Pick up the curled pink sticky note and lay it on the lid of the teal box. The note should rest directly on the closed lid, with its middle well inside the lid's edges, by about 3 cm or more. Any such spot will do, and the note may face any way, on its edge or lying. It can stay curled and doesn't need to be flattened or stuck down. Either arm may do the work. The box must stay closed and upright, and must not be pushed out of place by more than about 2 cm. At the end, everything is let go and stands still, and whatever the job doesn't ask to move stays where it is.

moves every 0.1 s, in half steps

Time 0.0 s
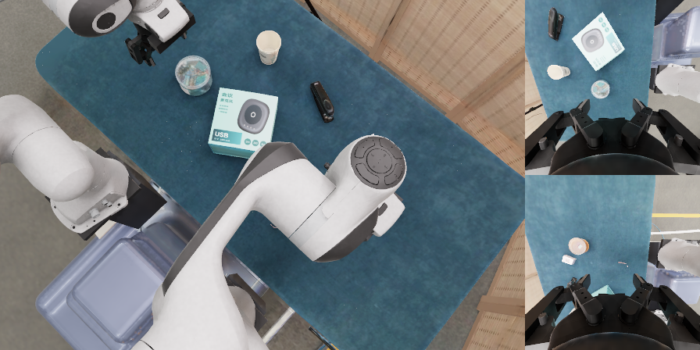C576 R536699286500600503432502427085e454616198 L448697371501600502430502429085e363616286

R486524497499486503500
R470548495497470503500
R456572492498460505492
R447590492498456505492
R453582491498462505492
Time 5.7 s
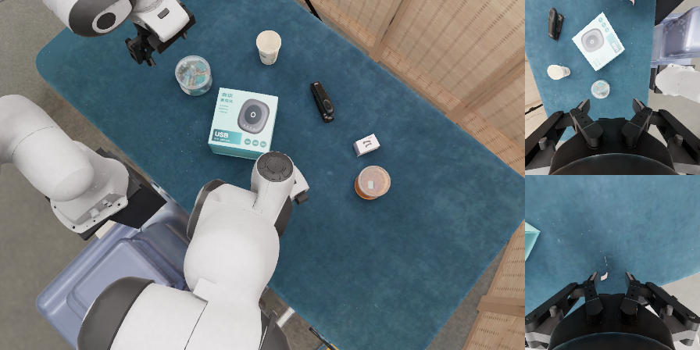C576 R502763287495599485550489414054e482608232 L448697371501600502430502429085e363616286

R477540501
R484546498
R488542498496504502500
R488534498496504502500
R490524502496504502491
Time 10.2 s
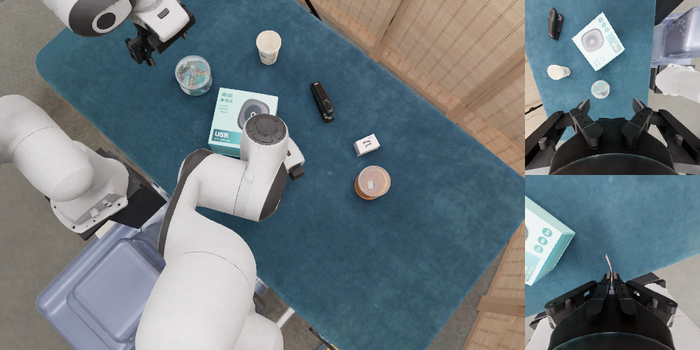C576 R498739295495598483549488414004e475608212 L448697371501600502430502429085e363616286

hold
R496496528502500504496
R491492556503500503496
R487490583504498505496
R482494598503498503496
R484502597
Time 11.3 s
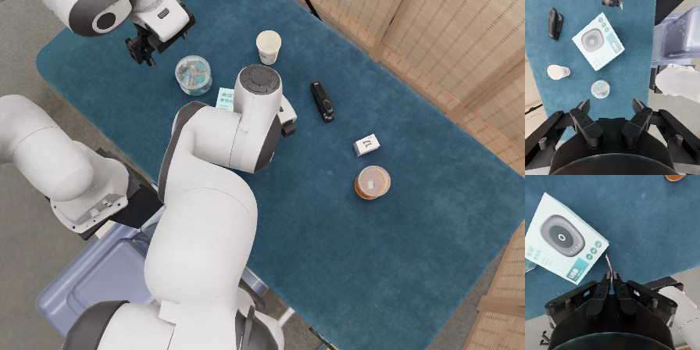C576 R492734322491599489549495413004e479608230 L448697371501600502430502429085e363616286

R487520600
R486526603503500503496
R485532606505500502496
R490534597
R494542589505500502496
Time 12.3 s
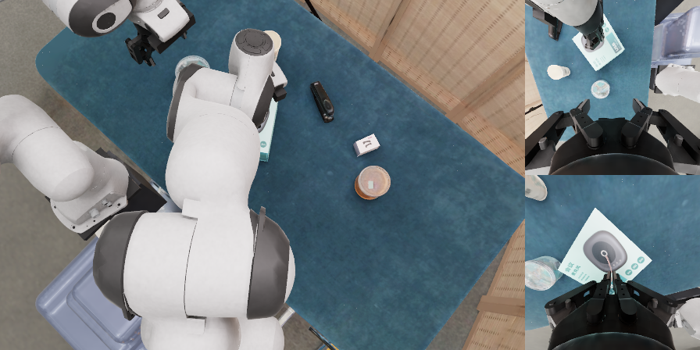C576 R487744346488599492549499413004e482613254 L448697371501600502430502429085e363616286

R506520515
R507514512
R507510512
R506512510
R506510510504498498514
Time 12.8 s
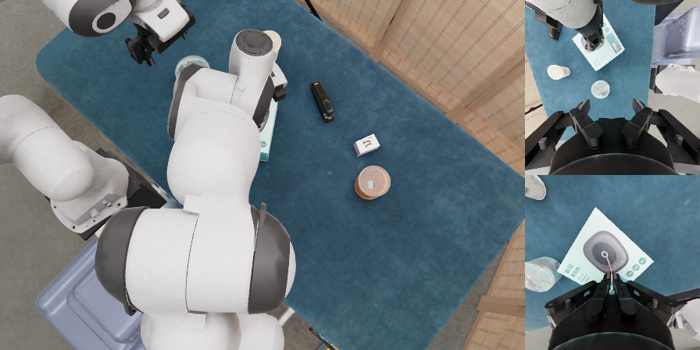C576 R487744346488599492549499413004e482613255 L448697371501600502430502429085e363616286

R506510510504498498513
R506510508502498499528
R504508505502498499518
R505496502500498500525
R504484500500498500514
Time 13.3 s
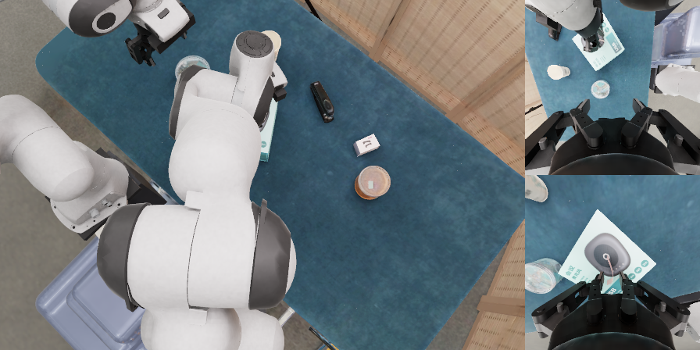C576 R487746348488599494549500413037e482614256 L448697371501600502430502429085e363616286

R505460487500498500521
R508442473500498500511
R512418450500498500521
R516400429500500500511
R518396419500500500521
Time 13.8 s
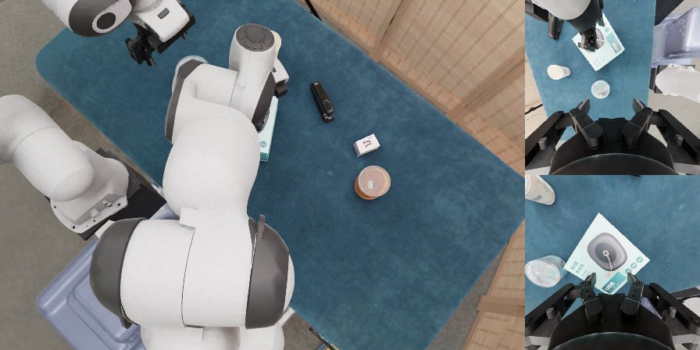C576 R488737346488599494550500413064e482612250 L448697371501600502430502429085e363616286

R519400414500500500512
R515420427500500500521
R510440440500500500512
R507464454499500498510
R506482463
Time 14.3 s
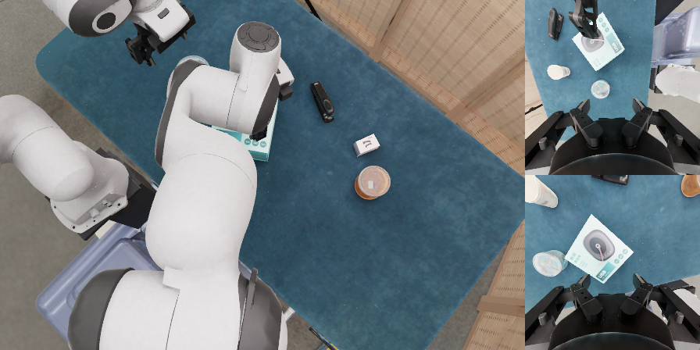C576 R489725339488599495550501413085e480608237 L448697371501600502430502429085e363616286

R507490469
R507494471
R506492474
R507490475
R508490482
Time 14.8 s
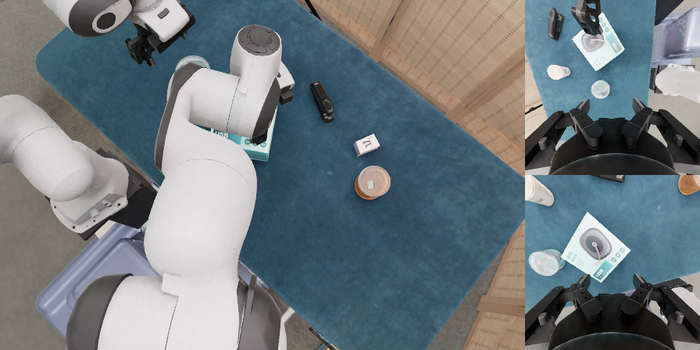C576 R489725336488599494549500413085e479608236 L448697371501600502430502429085e363616286

R506492489
R504496494
hold
hold
R502504504
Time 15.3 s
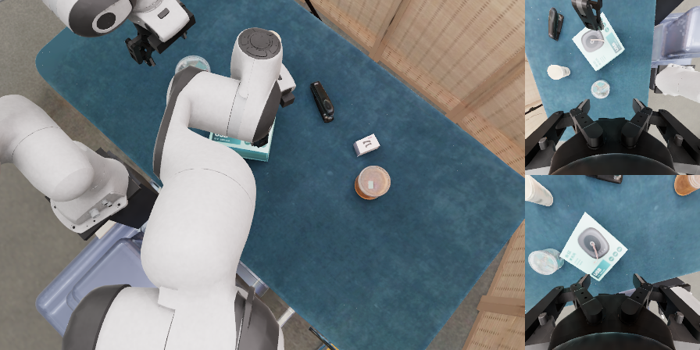C576 R490724335489599494549500413085e479608233 L448697371501600502430502429085e363616286

R500504504
R500504504
R500504504
R498502505
R498502505
R498502505
R498502505
R498502505
R500502504
R500502506
R500502506
R500500506
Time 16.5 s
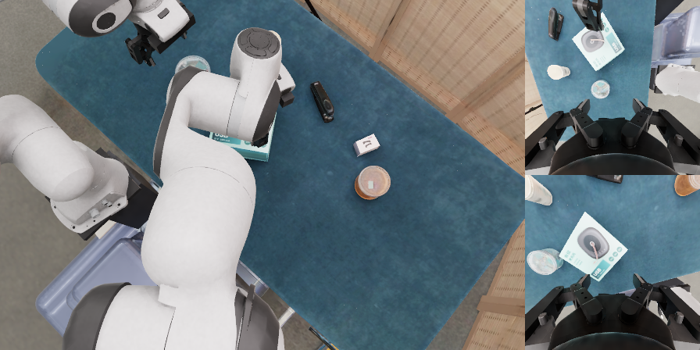C576 R490724335489599494550500413085e479608234 L448697371501600502430502429085e363616286

R500500504
hold
hold
hold
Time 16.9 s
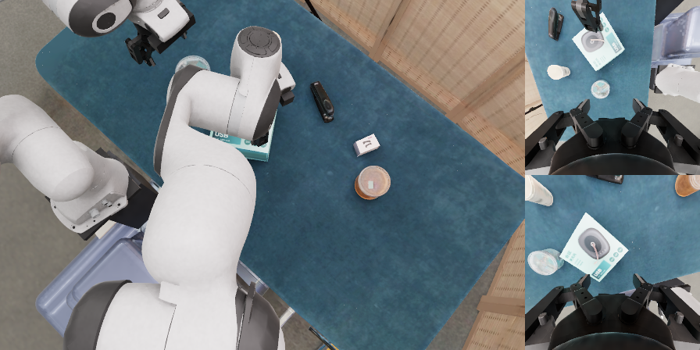C576 R490724335489599494550500413085e479608234 L448697371501600502430502429085e363616286

done
